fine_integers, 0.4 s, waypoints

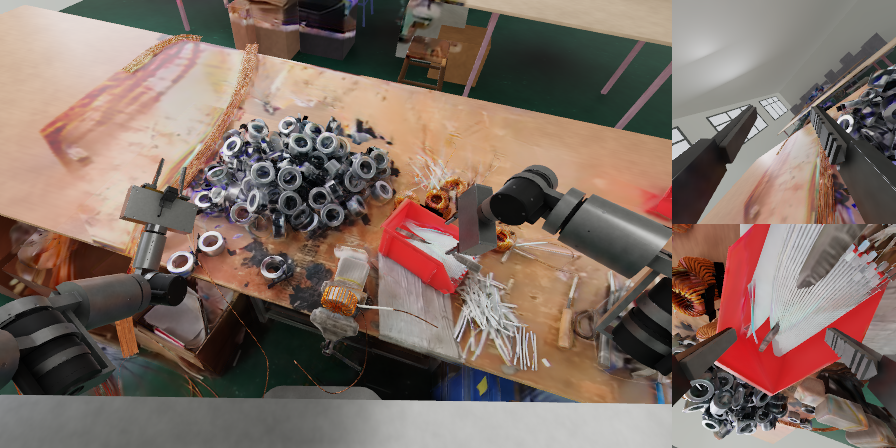R 558 -319 139, 25 18 -95, -97 11 -24, 78. L 662 381 251, 93 -8 36, 19 -72 -66, 46. Base. Camera 80 -2 809, 60 -3 -80, 1 -100 4
55834,-31924,13916,-19141,20825,-551,7800,66186,38137,25144,-13670,6468,-20727,4553,0,0,0

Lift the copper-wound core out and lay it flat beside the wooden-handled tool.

55912,-32190,14532,-20969,17824,1005,7793,66191,38126,25144,-13684,6464,-20727,4456,0,2,-1
